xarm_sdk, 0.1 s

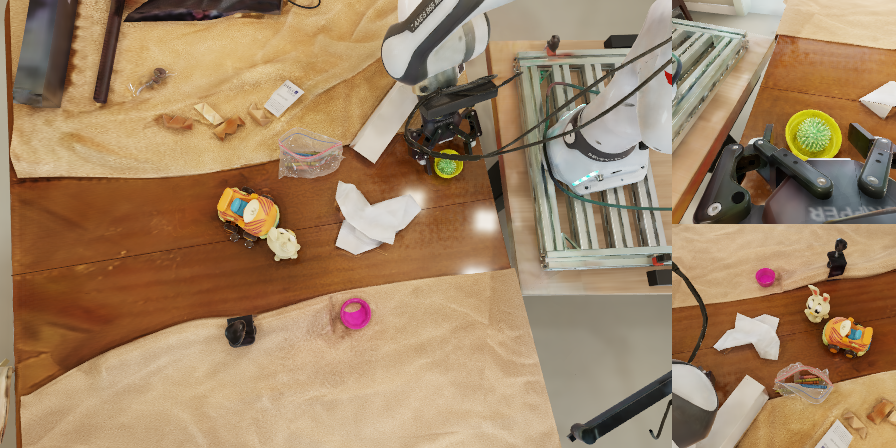R 276 29 27, -24 73 -64, 95 31 0, 89. Camera 525 344 974, -1 -21 -98, -100 5 0
arm.set_servo_cartesian([275.6, 29.4, 26.9, -179.8, -50.5, 107.8])
arm.set_gripper_position(850)

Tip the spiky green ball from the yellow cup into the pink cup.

arm.set_servo_cartesian([276.1, 29.5, 29.4, -180.0, -50.3, 107.8])
